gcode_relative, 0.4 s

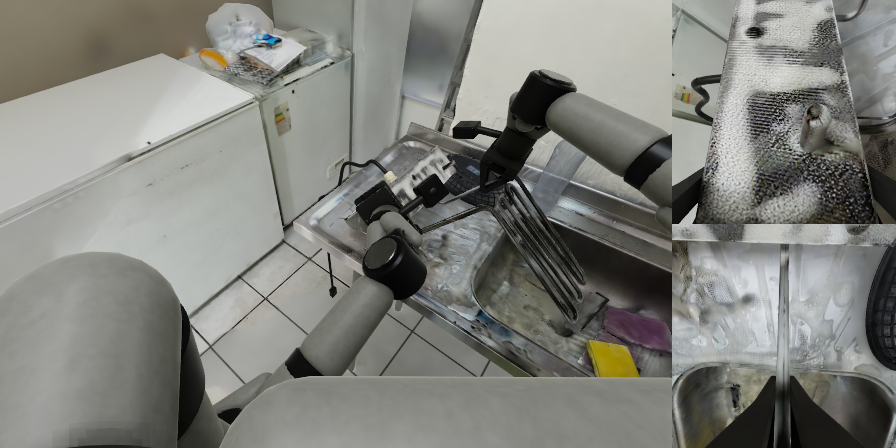R 584 -243 134, 3 15 -99, 79 -60 -6, 8. L 530 -42 117, 83 -20 -53, -52 -61 -60, 74. Base. Camera 62 61 573, 69 0 -73, 0 -100 0

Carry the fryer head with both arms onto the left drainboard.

T1 G91 G1 X19.5 Y54.9 Z-4.3 A1.3 B1.8 C-4.8 S0.0
T2 G91 G1 X36.8 Y59.1 Z0.8 A1.0 B1.7 C-5.0 S33.0
